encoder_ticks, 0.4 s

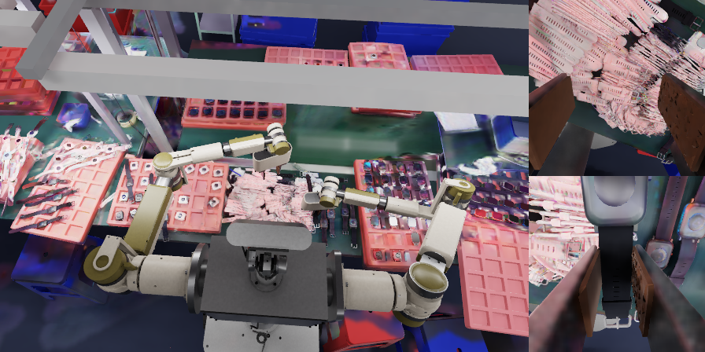R joints -25 57 -109 -115 -82 -112, 383 -196 106, 1 4 -100, 16 -99 -4, 19. L joints 4 96 -65 -86 90 -97, 495 9 229, -1 2 -100, 44 -90 -2, 59. Camera -128 2 1357, 47 2 -88, 7 -100 1
1759,2697,806,741,1118,778,19,2098,3139,1306,1068,3070,943,59

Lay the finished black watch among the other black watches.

1652,2496,720,657,1176,805,14,2098,3139,1306,1068,3070,943,60
